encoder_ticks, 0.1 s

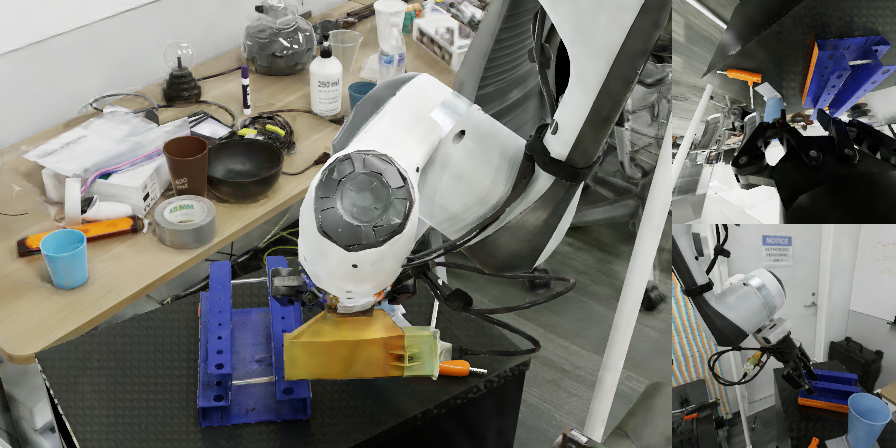R joints -11 7 14 -149 -99 150 140, 473 -16 128, 44 -42 -79, 71 71 2, 58. Camera 1 507 727, 55 -60 -58, -74 -67 0
1927,2127,2207,351,918,3760,3646,58

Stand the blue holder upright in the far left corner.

1946,2146,2222,382,955,3741,3598,58
